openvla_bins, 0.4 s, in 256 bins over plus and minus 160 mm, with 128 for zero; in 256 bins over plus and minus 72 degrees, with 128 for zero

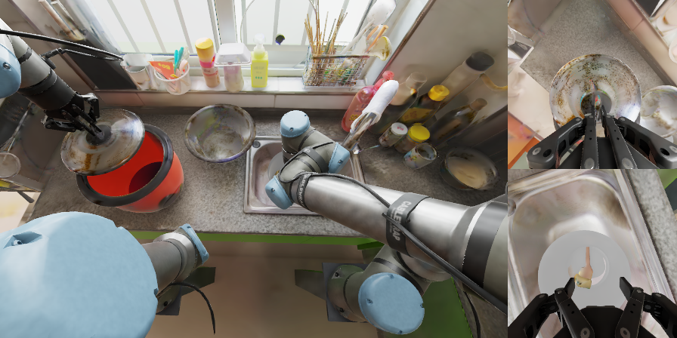R 162 24 791, 20 48 86, -33 85 -40, 87. L -450 -112 563, 1 43 90, 72 -63 30, 13. Camera 917, -1 -43 -90

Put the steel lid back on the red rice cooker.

128 128 128 128 128 128 254 162 157 115 128 128 128 0
